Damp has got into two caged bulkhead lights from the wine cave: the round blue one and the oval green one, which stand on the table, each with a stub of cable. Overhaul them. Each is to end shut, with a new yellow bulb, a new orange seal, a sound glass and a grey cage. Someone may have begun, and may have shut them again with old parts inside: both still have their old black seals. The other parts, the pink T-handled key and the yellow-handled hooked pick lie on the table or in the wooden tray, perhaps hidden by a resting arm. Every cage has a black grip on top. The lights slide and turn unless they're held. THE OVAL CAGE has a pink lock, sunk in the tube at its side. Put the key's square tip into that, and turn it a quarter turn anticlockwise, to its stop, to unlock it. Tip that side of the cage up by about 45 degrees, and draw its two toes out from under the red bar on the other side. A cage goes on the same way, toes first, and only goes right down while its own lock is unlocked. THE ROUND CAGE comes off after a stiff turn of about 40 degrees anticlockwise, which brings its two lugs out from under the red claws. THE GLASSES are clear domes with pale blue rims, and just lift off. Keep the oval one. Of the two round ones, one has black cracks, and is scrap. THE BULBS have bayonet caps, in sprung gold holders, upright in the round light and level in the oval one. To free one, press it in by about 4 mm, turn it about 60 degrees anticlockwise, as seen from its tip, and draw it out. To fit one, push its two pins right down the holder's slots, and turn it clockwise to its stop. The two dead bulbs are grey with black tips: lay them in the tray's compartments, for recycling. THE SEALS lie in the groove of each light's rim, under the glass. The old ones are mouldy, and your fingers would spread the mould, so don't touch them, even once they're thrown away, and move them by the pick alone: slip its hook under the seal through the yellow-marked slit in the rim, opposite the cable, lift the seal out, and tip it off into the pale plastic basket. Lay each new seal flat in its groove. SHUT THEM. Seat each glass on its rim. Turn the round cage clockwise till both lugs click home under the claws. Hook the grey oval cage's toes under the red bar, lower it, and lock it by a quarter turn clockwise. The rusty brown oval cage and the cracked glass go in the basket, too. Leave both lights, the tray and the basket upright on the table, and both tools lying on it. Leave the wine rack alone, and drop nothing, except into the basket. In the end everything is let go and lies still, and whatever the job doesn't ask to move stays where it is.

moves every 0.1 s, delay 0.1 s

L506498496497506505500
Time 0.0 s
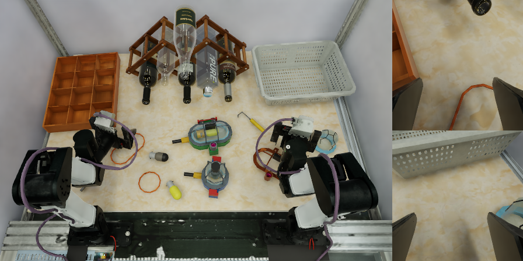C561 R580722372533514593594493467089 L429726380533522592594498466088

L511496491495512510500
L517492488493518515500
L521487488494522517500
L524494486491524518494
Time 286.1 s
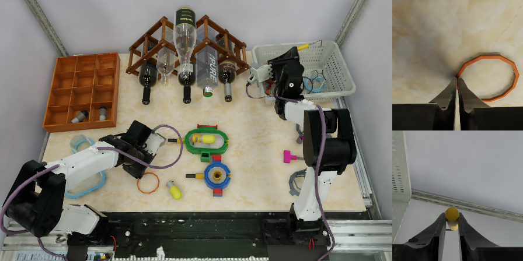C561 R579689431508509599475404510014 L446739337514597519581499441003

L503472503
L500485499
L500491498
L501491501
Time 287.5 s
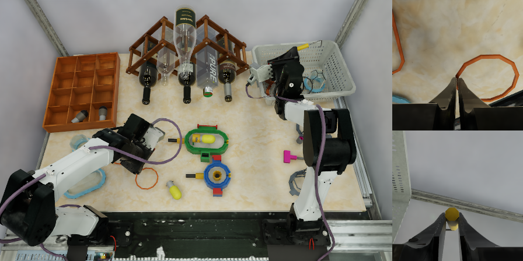C561 R579689431508509599475404511014 L447731338515597521580500441003

R493513480490510507490 L518475501
R495506476490512508490 L526485500498498500498
R501495475493515508490 L529500496496496501498
R504493472493517509490 L537507495495495502498
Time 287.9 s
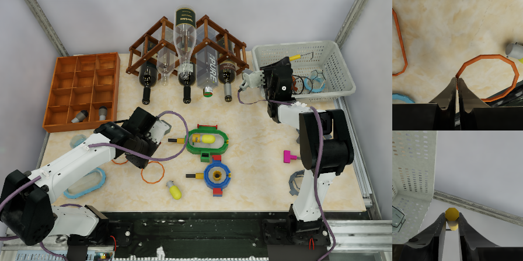C561 R573698427513523597481405525014 L455723340517596524579501439003

R502494471492517510490 L543506498497495501498
R500499470491517510490 L544503502498493501498
R501500470490517510490 L544502504499493500498
R502499471490518509490 L544502504499493500498
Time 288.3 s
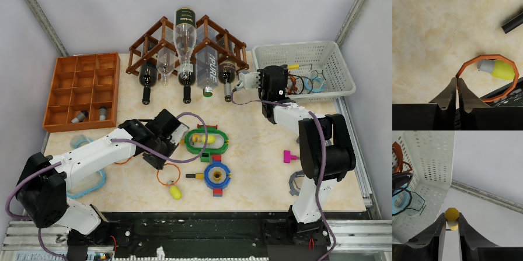C561 R571701420522534591492407537014 L468723339516596521579500439003

R502495472491518509490 L543503503499493501498
R501490474493519509490 L544503502499494501498
R501489473493518509490 L544504502499494501498
R501490472493518509490 L542504502499494502498
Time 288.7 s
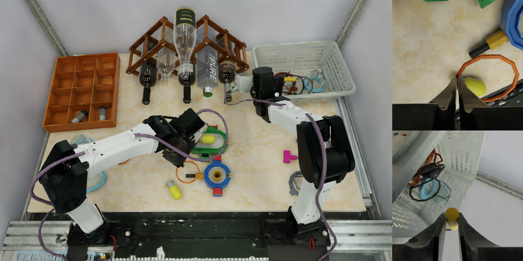C561 R569706412530548582504413550014 L484723340516596521581499441003

R501492471492518509490 L541505502499494502498
R499494468491520510490 L541506502499494502498
R497498464489522511490 L541508501499495502498
R499499469490518509490 L527508500499495503498
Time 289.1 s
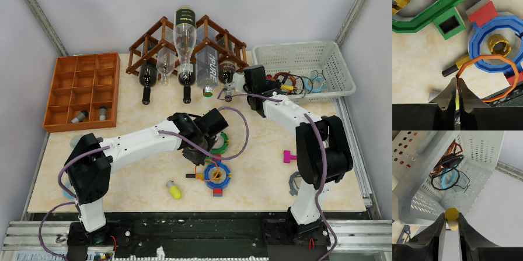C561 R566708406536559572519419556014 L499723341517596522583499444003

R499505466488519508490 L512518500499496503498
R500512464485520508490 L498527499499497503498
R497517460482522509490 L494525500499497503498
R494518457480522510490 L495522500499498503498
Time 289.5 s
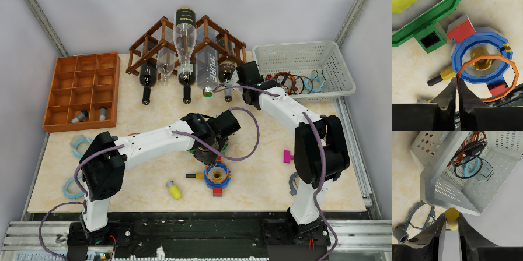C561 R563710398539570560536429560014 L505725341516596522584499445003

R493518453479522511490 L497515502
R491518452479522512490 L498512502
R490518451478522512490 L497512502
R489518451478522512490 L497512502
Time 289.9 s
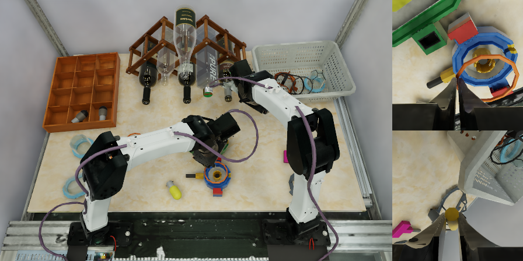C561 R560716389540583539555444562014 L505727341515596522584499445003

R488517450478521512490 L497512501
R488516450478521513490 L497509501
R487514451478521513490 L498504501
R486513453478521513490
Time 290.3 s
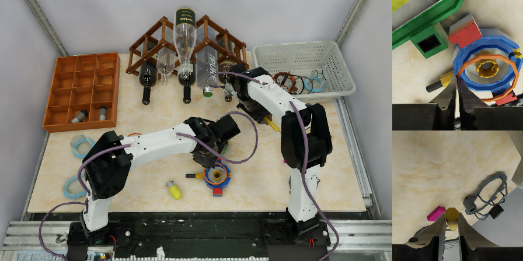C561 R556722378534593516572463558014 L504730341513597521584500446003

R486513453478521513490
R486513453477521513490
R487513453477522513490
R489513453477521513490
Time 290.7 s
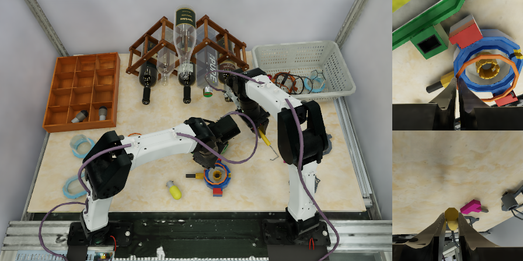C561 R550728368522597496586483549014 L504730341513597521584500446003

R493510460480516509490
R496512466483512506490
R499513474487508503490
R501516477489506502490
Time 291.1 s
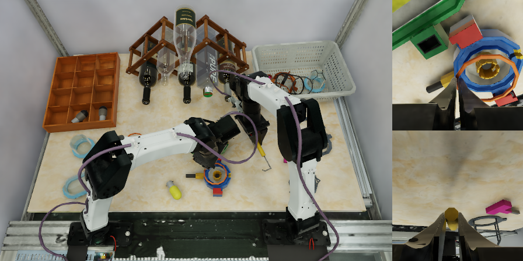C561 R547733361511598481593497538014 L504730341513597521584500446003

R502513483491505501490
R503511488493504501490
R503508491495503500490
R505508490495502500490
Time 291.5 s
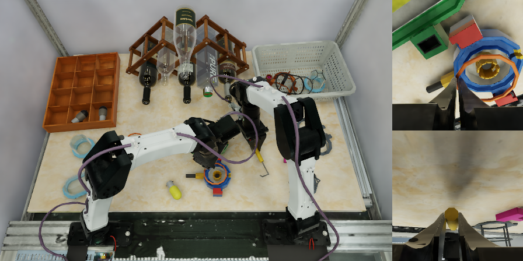C561 R546738358509597477594500535014 L504730341513597521584500446003

R505506490495502499490
R505506490494502499490
R505506491494502499490
R506507490494502499490
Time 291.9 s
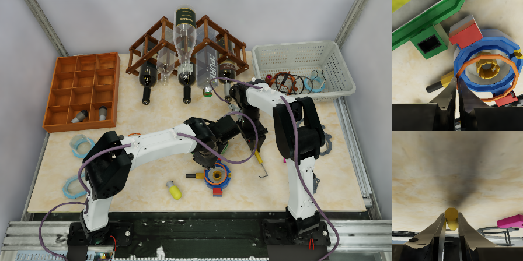C561 R546740358509597477594500535014 L504730341513597521584500446003

R506504489494502499490
R506501489495502499490
R506500489495502499490
R506500489495502499490
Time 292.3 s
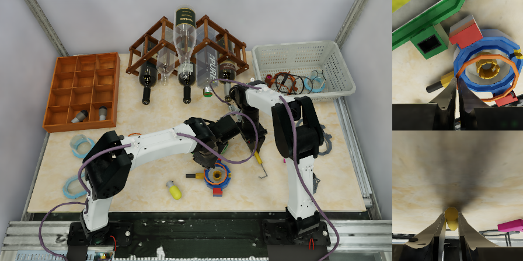C561 R546742358509597476594500535014 L504730341513597521584500446003

R506500489495502499490
R506500490495502499490
R505500490495501499490
R505499490495502499490
R505499491495501500490
R504499493496501500490
R503499493497500500490
R502499494
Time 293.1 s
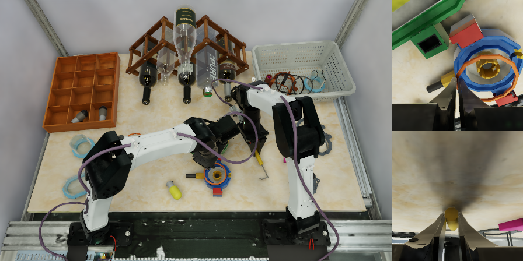C561 R547742357508596474594501533014 L504730341513597521584500446003

R501499496
hold
hold
hold
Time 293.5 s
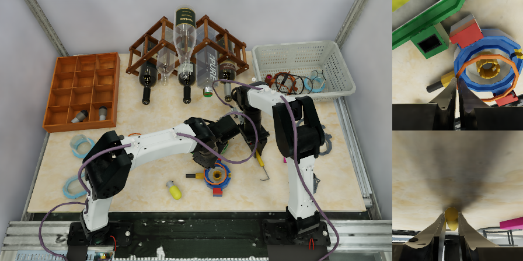C561 R548742355509596472594501533014 L504730341513597521584500446003

hold
R499499501500500500520 L502502500
R499499501500500500520 L503505500
R499499501500500500518 L504508500499499499498
L505511500
R499494501 L506514501
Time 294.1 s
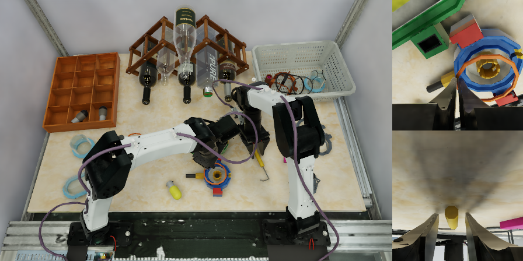C561 R548742355509596472594501533032 L504730341513597521584500446003

R500488501 L507517501
R499479501 L505517500
R499473502 L504517499
R498472504 L502517498
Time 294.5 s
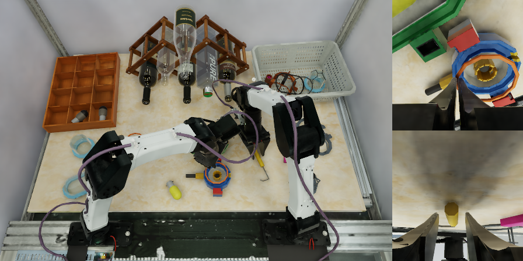C561 R548741354509595470594501533032 L505730341515596522584499446003

R498471504 L501517497497499501498
R499472503 L501517497497499502498
R499472504503500501500 L501517497497500502498
R498472504504500501500 L500516497497500502498
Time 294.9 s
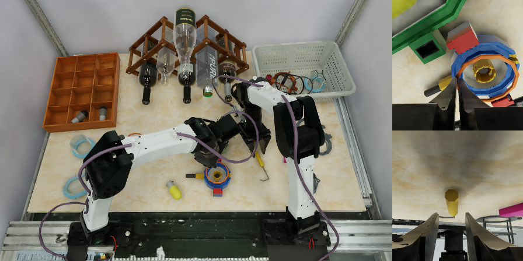C561 R548737354510594468594501533032 L506731341515596522585499447003

R498472505505500501500 L500511498
R498472505505500501500 L500504498
R498472505505500502500
R498476505505500502500
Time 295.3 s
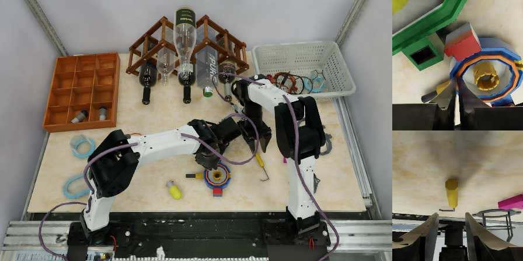C561 R548734354510594468594501533032 L506734341513597521585499447003

R498479505505500501500
R498481505505500501500
R498483505505500502500
R499483506505500502500
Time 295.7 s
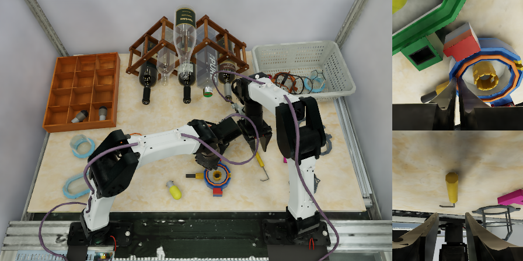C561 R548732354510594467594501533032 L506735341514597520585499447003

R498484505505500502500
R498485505505500501500
R498490503504500501500
R500496501
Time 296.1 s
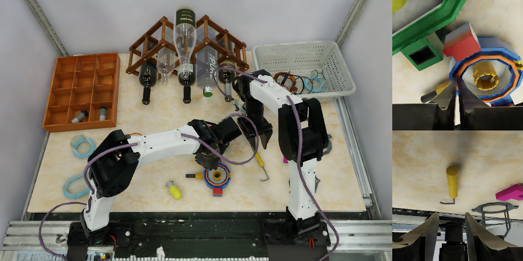C561 R548728356509595471594501533032 L506735341514597520585499447003

hold
R501503500
R500503500
R500503500
R500503500
R500503500
R500503500
R500503500
R500503500
R500503500
R500503500
R500503500
R500503500
R500502500
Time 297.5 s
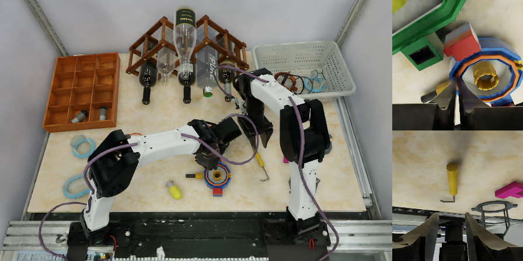C561 R548727356508596472594501533032 L506735341513597520585499447003

hold
hold
hold
L500499500500500500514
L500499500500500500512
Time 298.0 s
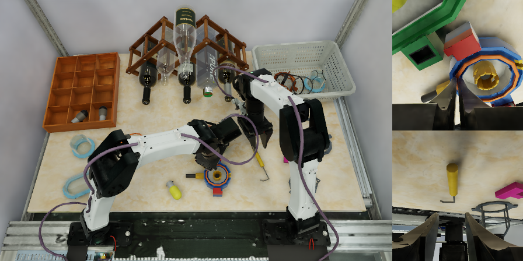C561 R548728356509596472594501533032 L506735341513597520585499447003

L500499500500500500510
hold
hold
hold
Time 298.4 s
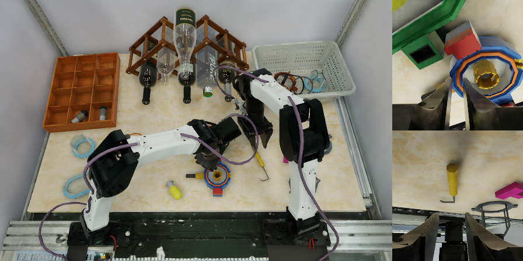C561 R548728356509596472595501533032 L505734341513597520585499447014

hold
L501492501
L501484501
L499468500500497499500
L499453500499495498500
L492458496496488497505
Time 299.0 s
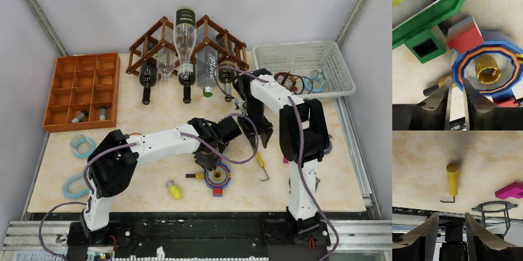C561 R548728356509596472595501533032 L504732340511598519585501447014

L484468491494481497505
L476482486491476498507
L474493483489474499500
L473499481487473500506
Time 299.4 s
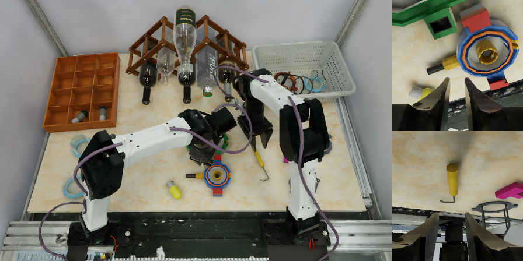C561 R548728356509596472595501533032 L500724339510598516592497462020

L475500482487472499500
L477498483488472498507
L478496483488472498500
L479495483489472498507
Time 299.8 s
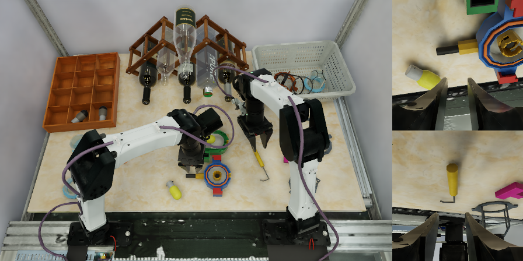C561 R548728356509596472595501533032 L491725335506600506599495488027

L479496482488472498500
L478498482488472498506
L478498482488472498500
L486497487491480499500
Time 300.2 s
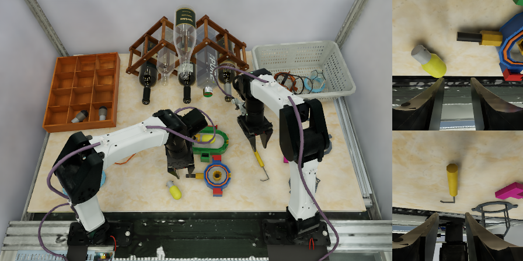C561 R548728356508596472595501533032 L484725330506600497599495516034

L489497487492482499500
L491498488492483499500
L487499487492483499500
L491498492494487499500
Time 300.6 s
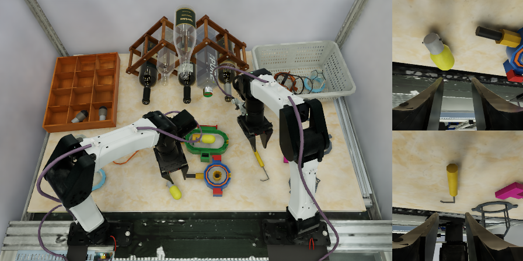C561 R548728356508596472595501533032 L479726327507599490594497534035

L494496493495489498508
L495497493495491498508
L493499491495490499506
L493498492495490499500
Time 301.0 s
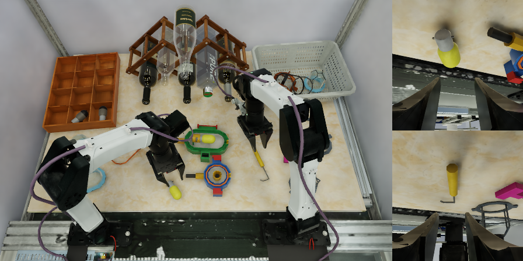C561 R548728356508596472595501533032 L476726326509599487590498544043

L493498492495490499500
L494498493496491499500
L496499494497494499500
L499498495498496499500
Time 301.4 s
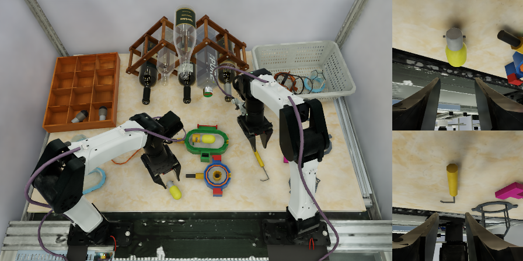C561 R548728356508596472595501533032 L474726325510598484585500552043

L501498497
L501498497
L501498497
L501498497
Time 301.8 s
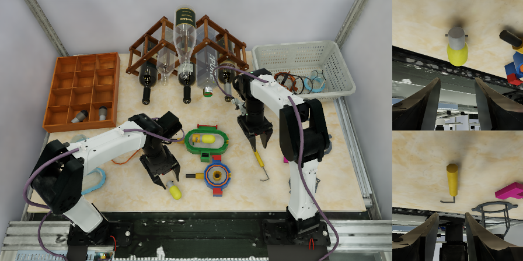C561 R548728356508596472595501533032 L473726324510598484584500554043

L500499498
L500499498
hold
hold
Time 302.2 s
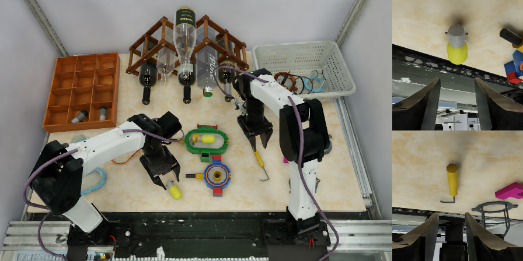C561 R548728356508596472595501533032 L474725324511598484584499554043

hold
L500511499
L500519498499500500500
L501523498
L503523501500499499500
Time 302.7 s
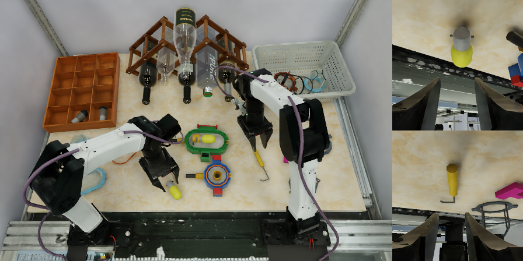C561 R548728356508596472595501533032 L473728322510598482584501555043

L505521504
L505521504
L504517504
L504515503
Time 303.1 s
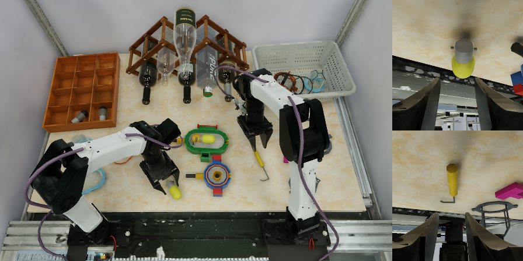C561 R548728356508596472595501533032 L473732322512598482583500555043

L503515502
L502516502
L502517501
L502516501
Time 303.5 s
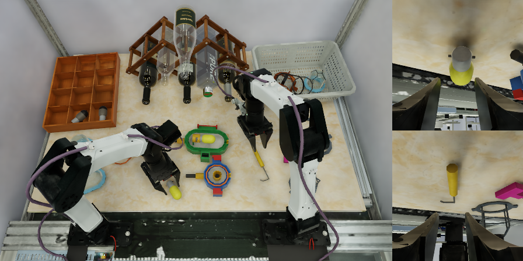C561 R548728356508596472595501533032 L473735322512598483583499556043

L502513502
L502510502
L502508501
L501507501
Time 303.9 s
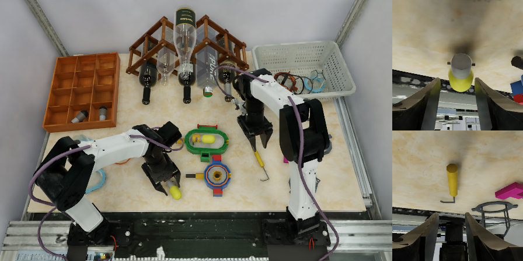C561 R548728356508596472595501533032 L473737323512598483583499556043

L501507500
L500507500
L500506500
L500504500
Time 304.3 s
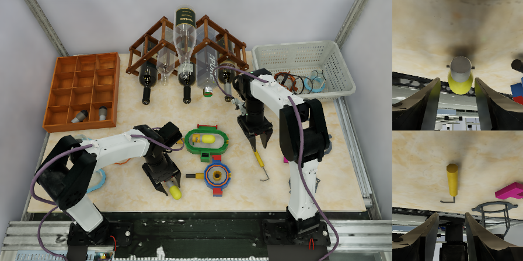C561 R548728356508596472595501533032 L473738323512598483583500556043

hold
hold
hold
hold
